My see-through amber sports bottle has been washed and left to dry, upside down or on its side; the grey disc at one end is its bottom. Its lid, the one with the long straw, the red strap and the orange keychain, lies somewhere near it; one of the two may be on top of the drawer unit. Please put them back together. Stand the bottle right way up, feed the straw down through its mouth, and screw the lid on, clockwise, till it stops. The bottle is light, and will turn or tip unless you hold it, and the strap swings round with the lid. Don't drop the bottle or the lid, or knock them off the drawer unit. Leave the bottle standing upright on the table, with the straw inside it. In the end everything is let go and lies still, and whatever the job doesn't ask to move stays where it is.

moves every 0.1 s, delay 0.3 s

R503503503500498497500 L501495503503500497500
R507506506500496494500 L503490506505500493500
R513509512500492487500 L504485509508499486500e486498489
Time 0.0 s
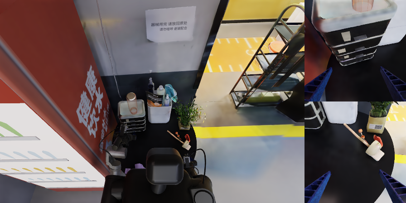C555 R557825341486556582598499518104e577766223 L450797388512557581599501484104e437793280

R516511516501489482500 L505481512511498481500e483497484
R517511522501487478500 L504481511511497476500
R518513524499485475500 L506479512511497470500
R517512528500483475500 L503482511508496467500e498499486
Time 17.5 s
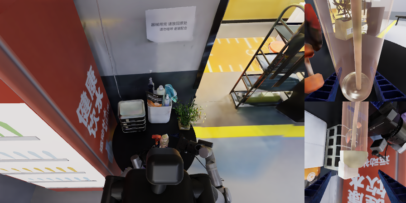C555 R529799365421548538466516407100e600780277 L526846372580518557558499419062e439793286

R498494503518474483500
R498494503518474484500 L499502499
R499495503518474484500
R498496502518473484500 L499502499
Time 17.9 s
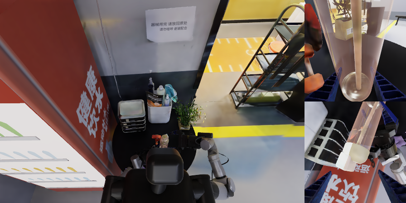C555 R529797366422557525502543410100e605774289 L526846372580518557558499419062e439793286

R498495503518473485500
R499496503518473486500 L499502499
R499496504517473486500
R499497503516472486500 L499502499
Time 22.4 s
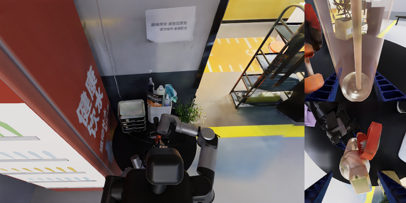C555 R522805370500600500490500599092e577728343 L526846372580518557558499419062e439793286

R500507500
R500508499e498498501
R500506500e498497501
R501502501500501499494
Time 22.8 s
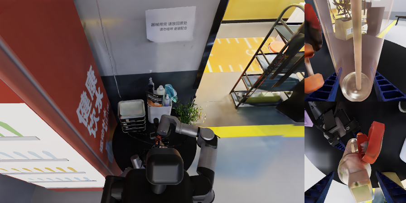C555 R522808370500600500490500599089e576729343 L526846372580518557558499419062e439793286

R501501501500501500494
R500500500500500500488
R500500500500500500488
R500501500500500500488
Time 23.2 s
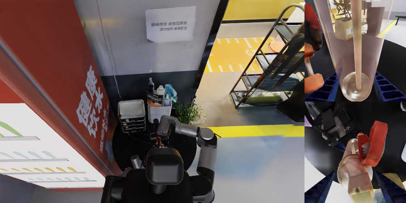C555 R522809370500600500490500600082e576729343 L526846372580518557558499419062e439793286

R500501500500500500488
R500500500500500500488
R500500500500500500494
R500501500500500500494
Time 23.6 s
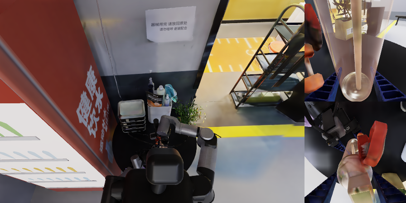C555 R522809370500600500490500600072e576729343 L526846372580518557558499419062e439793286

R500502500500503500494
R500503500500506500504
R500504499500511500500
R500505499500515500500
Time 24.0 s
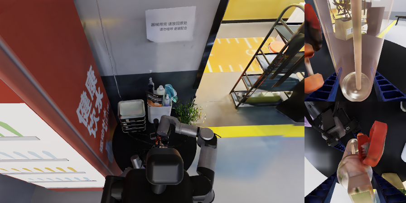C555 R522809370500600500493500600072e576729343 L526846372580518557558499419062e439793286

R500504499499527500500
R500504499499538500500
R500500500500500500500
R500500500500500500500
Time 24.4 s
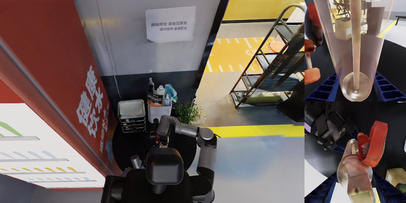C555 R522809370500600501505499600071e576729343 L526846372580518557558499419062e439793286

R500500500501514500500
R500500500500505500500
hold
hold
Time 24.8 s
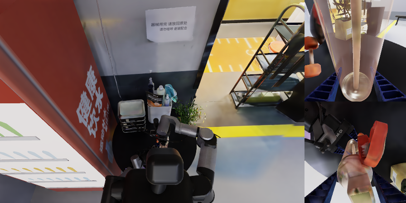C555 R522809370500600501522499597071e576730343 L526846372580518557558500419062e439793286

R500501500500521500500
R500501500500542500500
R500501500499548500500
R500501500499548500500
R500501500500548500500
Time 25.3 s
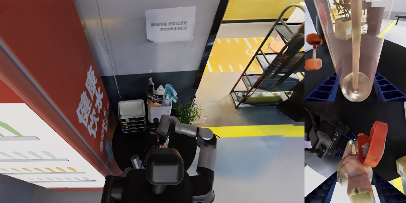C555 R522809370500600502552499586071e575730343 L526846372580518557558500419062e439793286

R500501500500547500500
R500501500500526500500
R500501500500506501500
hold
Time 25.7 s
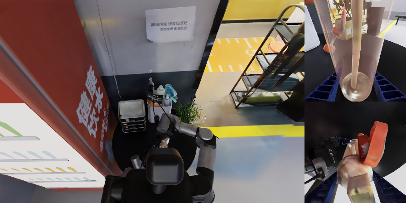C555 R522810370501600501596499530071e575731343 L526846372580518557558499419062e439793286

hold
hold
hold
R500501500500514500500
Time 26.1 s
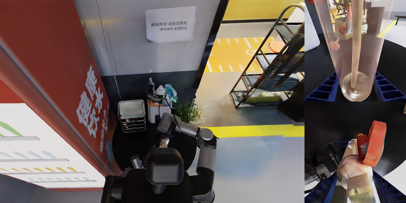C555 R522810370501600501597499525071e576731343 L526846372580518557558500419062e439793286

R500501500500528500500
R500500500500518500500
R500500500500505500500
hold
hold
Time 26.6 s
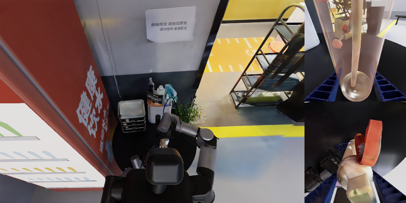C555 R522810370501600501600499501070e576732343 L526846372580518557558499419061e439793286

hold
R500500500500512500490
R500500500500524500490
R500500500500515501490
R500500501500503501490
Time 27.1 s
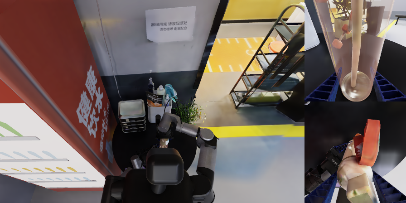C555 R522810370502600501600498493070e576732343 L526846372580518557558499419061e439793286

hold
hold
hold
hold
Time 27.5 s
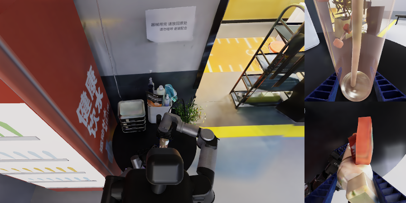C555 R522810370501600500598499480069e577732342 L526847372580518557558499419062e439793286

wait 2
R500498500500501500532
R500497500500501500532
R501498500500500500522 L501499500500500500540
R501499500500499499505 L501499500500500500540
L502498499501501500536
L503497499501501500516
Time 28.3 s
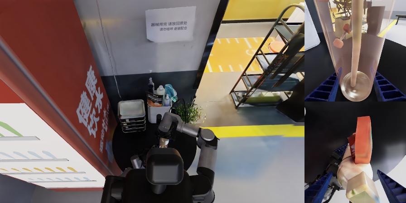C555 R522810370500600501598500478099e577732342 L525847372579519558559499419077e439793286

R501499498 L502498499
L502498500
hold
hold
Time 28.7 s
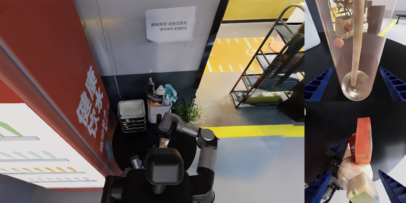C555 R522809370501600501598499479100e577732342 L525847372580519557558500419103e439793286

R500494500
R500488500
R499476501 L496498497
R500467501 L491497494
R500463502 L483495488e476496492
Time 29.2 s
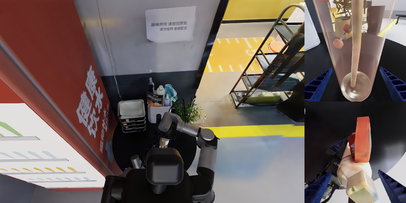C555 R522807369502600500598499480100e577730343 L526846372580519557558500419103e438793286

R500463501 L477492484e469494488
R500472501 L476491481
R500481502e501480499 L476489481
R501491501e501483499 L482492486
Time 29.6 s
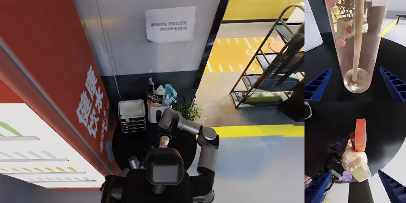C555 R522793369502600500598498480100e577724343 L519844368580519557558501419103e431791283

R502497503 L488495491
L494497497
L497499499
hold
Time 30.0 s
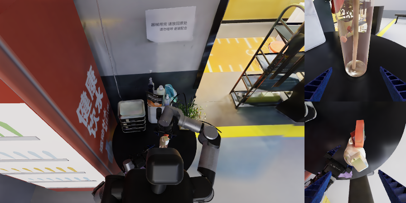C555 R522789369502600500598498480100e577718343 L512841362580519557558500419103e423789277

hold
hold
hold
hold
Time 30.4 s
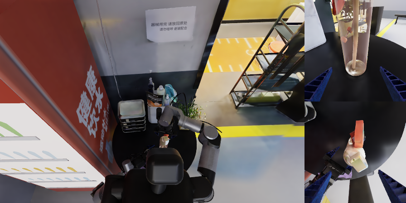C555 R522789370501600500598499480100e577718343 L511841362580519557558500419103e422789276

hold
hold
hold
hold
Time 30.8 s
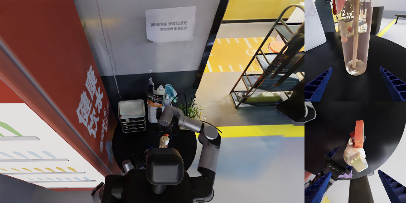C555 R522789370501600500598499479100e577718343 L511841362580519557558500419103e422789276

hold
hold
hold
hold
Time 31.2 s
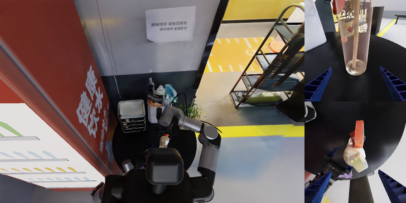C555 R522789370501600500598499479100e577718343 L511841362580519557558500419103e422789276

hold
hold
hold
hold
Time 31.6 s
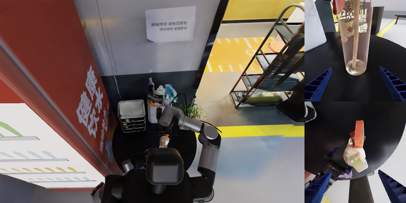C555 R522788370501600500598499479100e577718343 L511841362580519557558500419103e422789276

done
